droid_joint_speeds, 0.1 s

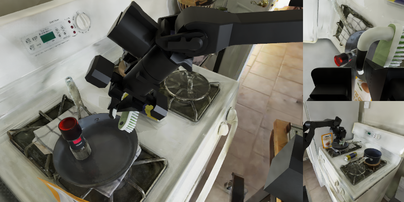R joints 32 125 119 -45 0 87, 488 300 181, 54 33 -78, -63 -45 -63, 8. Camera 244 500 508, 40 -58 -71, -82 -58 2

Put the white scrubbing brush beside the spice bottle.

[0.30, 0.40, 0.46, -0.23, 0.00, 0.08, 1.00]
